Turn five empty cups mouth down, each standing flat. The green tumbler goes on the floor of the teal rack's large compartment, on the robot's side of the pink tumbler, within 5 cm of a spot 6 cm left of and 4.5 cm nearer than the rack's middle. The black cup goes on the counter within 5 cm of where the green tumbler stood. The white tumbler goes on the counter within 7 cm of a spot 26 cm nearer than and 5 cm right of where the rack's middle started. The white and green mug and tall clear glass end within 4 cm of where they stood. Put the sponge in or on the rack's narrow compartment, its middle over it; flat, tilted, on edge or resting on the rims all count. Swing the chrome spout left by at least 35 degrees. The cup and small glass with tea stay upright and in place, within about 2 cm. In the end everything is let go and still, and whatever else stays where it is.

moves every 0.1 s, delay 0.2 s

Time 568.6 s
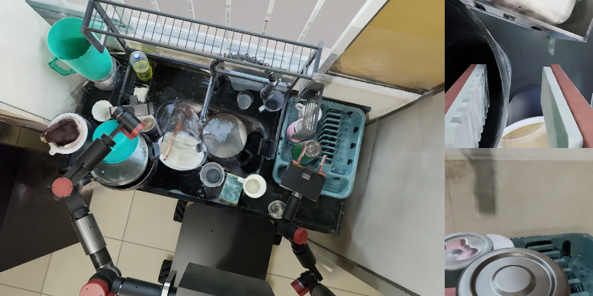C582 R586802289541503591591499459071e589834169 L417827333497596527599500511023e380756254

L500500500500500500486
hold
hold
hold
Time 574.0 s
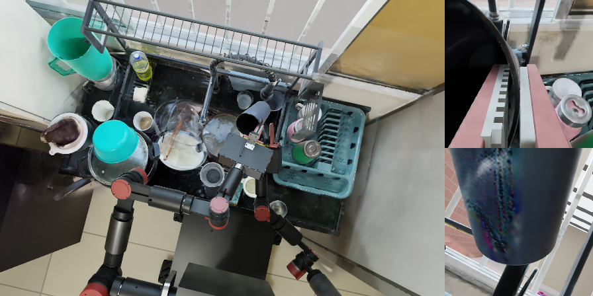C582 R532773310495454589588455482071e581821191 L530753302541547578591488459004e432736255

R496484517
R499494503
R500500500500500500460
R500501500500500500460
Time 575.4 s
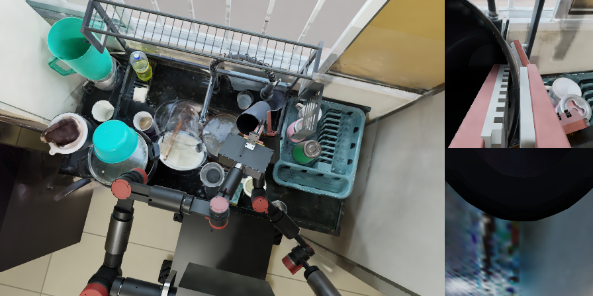C582 R530766318495455589588456483066e577814197 L530753302541547578591488459007e432736255

hold
hold
hold
hold
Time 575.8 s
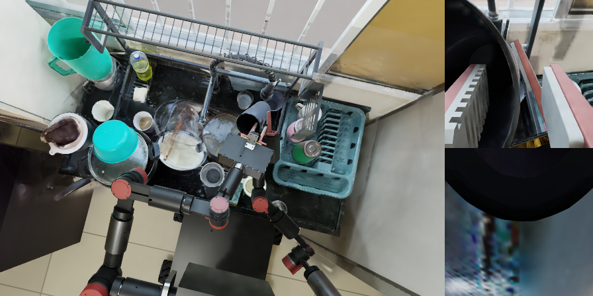C582 R530766318495455589588456483066e577814197 L530753302541547578591488459024e431735255

L492488491
L484475483
L492478496503502507540
L502486510506504515540
L505489513506505516536
L505489513506505516523
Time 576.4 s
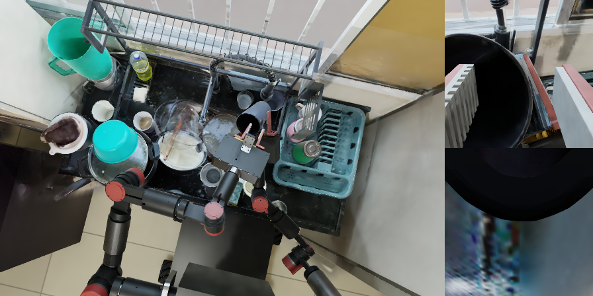C582 R530766318495455589588456483066e577814197 L526745300539548579590496457040e430730253

L503494507503503509511
L502498501
hold
hold
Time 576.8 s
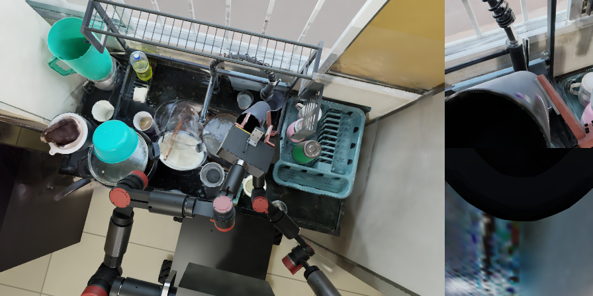C582 R530766318495455589588456483066e577814197 L528741304535549580587515453069e434725250

hold
R500500501500510480490
R500500501501519461490
R500500500502521458490
R500500500502521457490
R500499499502521458490
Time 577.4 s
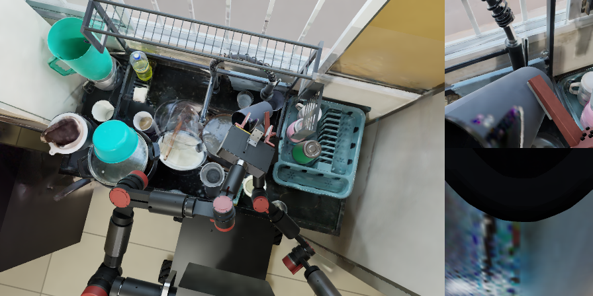C582 R530766318495456590560427467066e577814197 L528741304535549580587514453069e434725250

R501500500502521458490
R500500500502521457490
R500500500502521457490
R500500500502521458490
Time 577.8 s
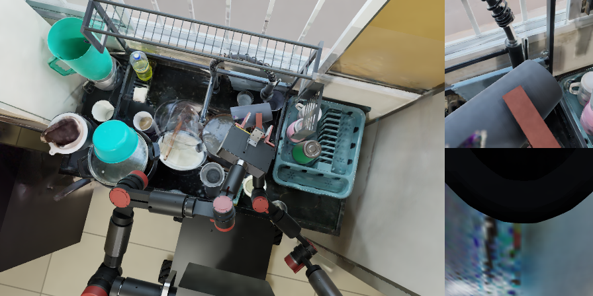C582 R530766318495456590489411455066e579813199 L528741304535549580587514453069e434725250

R500500500502521458490
R500500500502521458490e498501499
R500500500502521457490e497502498
R500500500502521457490
